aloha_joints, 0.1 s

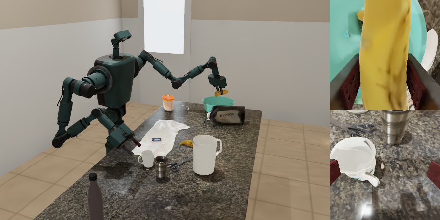R joints 83 -83 67 140 -18 -78 -158, 323 -416 118, 78 0 -62, -1 -100 -2, 86. L joints -148 -88 91 -71 14 110 -49, 595 564 178, 22 27 -94, 83 -56 3, 33. Camera 948 -1679 847, -32 88 -34, 94 34 0
[-2.591, -1.535, 1.586, -1.240, 0.247, 1.921, -0.855, 0.39, 1.441, -1.444, 1.164, 2.452, -0.321, -1.354, -2.759, 1.00]

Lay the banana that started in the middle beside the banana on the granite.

[-2.571, -1.620, 1.655, -1.388, 0.240, 2.024, -0.771, 0.33, 1.441, -1.444, 1.164, 2.452, -0.321, -1.354, -2.759, 1.00]
